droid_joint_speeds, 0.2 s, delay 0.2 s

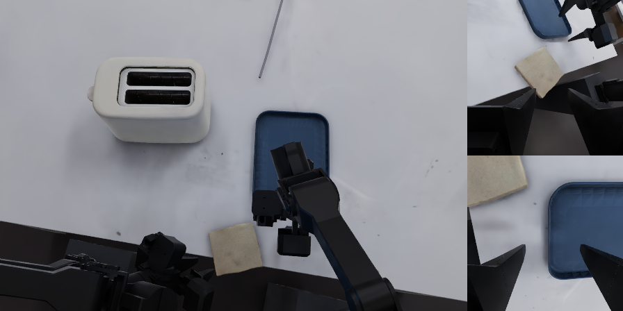R joints 29 88 49 -46 2 -69, 229 -130 54, 9 1 -100, 99 14 9, 72. L joints -88 45 18 -22 -22 -69, 72 24 95, 40 -60 -70, -31 -80 51, 42. Camera 78 -39 917, 27 6 -96, 21 -98 0

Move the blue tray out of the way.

[0.01, 0.11, -0.12, 0.23, 0.01, -0.04, 0.61, 0.00, 0.00, 0.00, 0.00, 0.00, 0.00, 0.50]
